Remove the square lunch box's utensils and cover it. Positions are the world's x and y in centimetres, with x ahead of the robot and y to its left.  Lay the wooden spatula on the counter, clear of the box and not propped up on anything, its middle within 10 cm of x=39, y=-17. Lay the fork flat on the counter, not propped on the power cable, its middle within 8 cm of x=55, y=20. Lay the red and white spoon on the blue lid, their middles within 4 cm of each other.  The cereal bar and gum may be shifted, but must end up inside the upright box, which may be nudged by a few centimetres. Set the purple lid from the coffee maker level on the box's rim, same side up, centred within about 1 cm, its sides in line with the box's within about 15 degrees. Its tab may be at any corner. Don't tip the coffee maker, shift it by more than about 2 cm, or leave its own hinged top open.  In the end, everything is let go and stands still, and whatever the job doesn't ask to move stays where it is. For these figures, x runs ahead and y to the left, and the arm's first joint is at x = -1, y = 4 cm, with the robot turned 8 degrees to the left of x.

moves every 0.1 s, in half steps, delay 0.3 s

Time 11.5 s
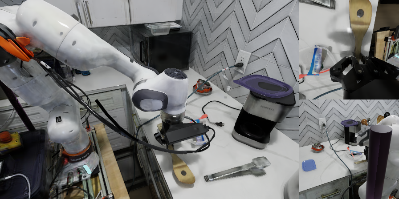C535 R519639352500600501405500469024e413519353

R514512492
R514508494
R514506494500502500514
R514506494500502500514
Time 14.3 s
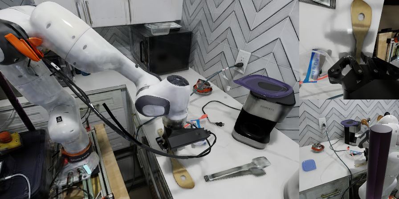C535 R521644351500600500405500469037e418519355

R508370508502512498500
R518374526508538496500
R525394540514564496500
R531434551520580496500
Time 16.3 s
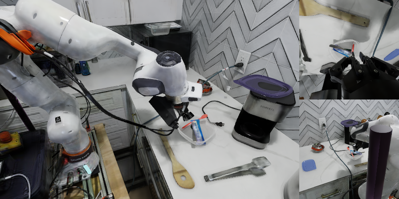C535 R538620379527592529452487587026e409519355

R508516494496510500500
R508518494496508500500
R506516496496506500500
R504512498
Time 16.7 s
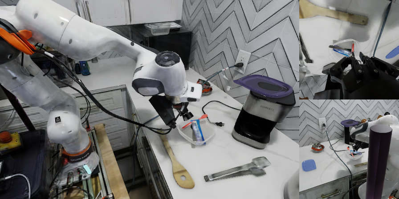C535 R539620380529591529457486589026e409519356

R502506498
hold
hold
R500496498
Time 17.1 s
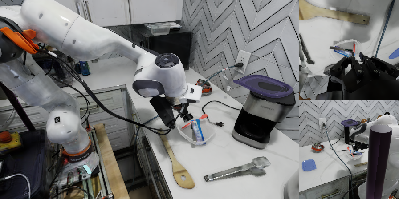C535 R540622379529592526460487591026e411519357

hold
hold
hold
hold
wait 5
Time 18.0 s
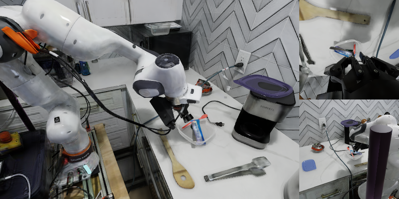C535 R540623379529592526460487591026e411519357

hold
hold
hold
hold
hold
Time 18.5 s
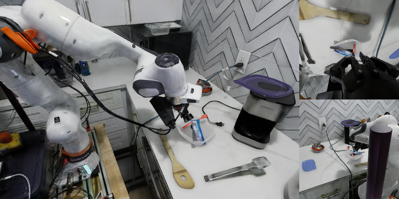C535 R540622379530592526460488591026e412519358

R506524506
R512546514
R522576522500502500500
R530600529
R530602525
R530592517
R526570508
R524548504
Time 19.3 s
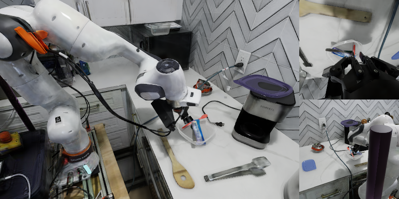C535 R542629382530592526461487591026e416519359

R522532502
R520522500
R516516500
R514514498
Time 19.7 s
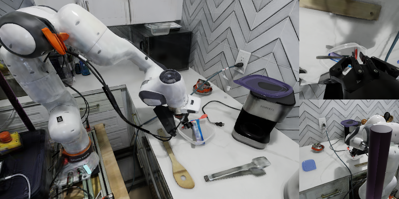C535 R543639384529592525461487591026e425519363

R512512498
R512510496
R512510496
R512510496
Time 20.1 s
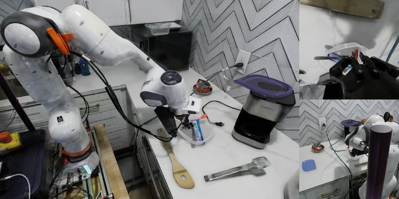C535 R544640385529592525461487591026e426520364

R510510498
R508508498
R504506500
hold
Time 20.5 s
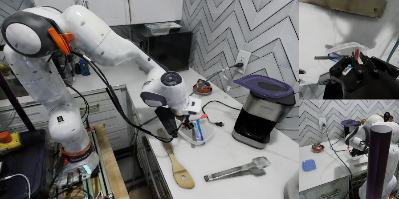C535 R545641385530592526461487591026e427520364

hold
hold
hold
hold
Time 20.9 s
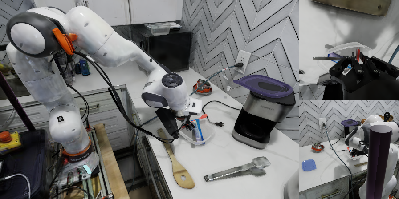C535 R546642384530592525460488591027e429520365

hold
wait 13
R496502500502502502473
R496502500502502502473
R498500500500500502477
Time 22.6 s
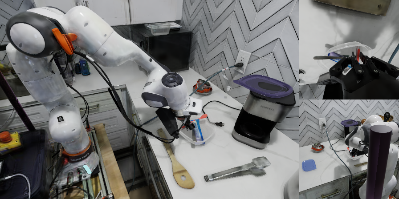C535 R546641384530592525460488591027e429520365

R498500500500500500485
R498500500500500500485
R498500500500500500485
hold
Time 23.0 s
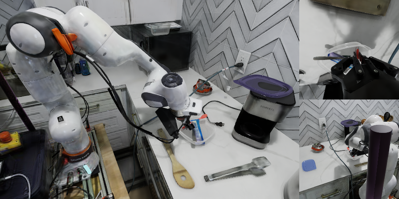C535 R546642384530592526461487591015e428520365

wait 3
R498480504
R498462508
R494420518
R490386528
R483358550500502502490
R479346568498504504490
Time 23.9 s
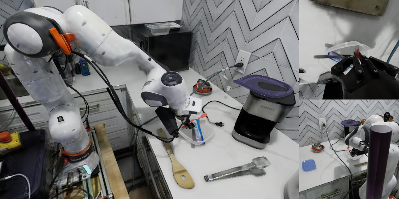C535 R546639385530592526460488591015e426520364

R468374603494504508490
R464408629490506510490
R461454651486506512490
R465484659484508514490
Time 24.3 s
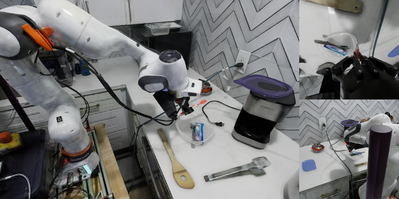C535 R543620393529592526460487591015e415519360

R469500664484508516490
R475504668484508516490
R479506670484508516490
R483508674484508516490
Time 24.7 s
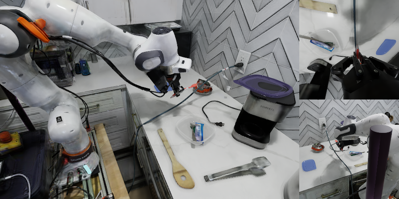C535 R534610416525594522461489591015e410519362

R485508678484508516490
R485508680484508518490
R485510682484508518490
R487512684484508516490
